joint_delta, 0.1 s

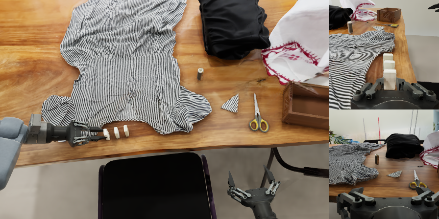R joints -97 79 33 128 9 -15 -5, 420 -211 107, 95 15 -29, 15 -99 0, 103. L joints 1 -45 57 -34 -66 -28 78, 565 254 26, 16 -90 -42, -98 -17 -1, 25. Camera 143 -7 966, 48 4 -87, 2 -100 -4

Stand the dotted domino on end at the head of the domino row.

L500499500498501501497489
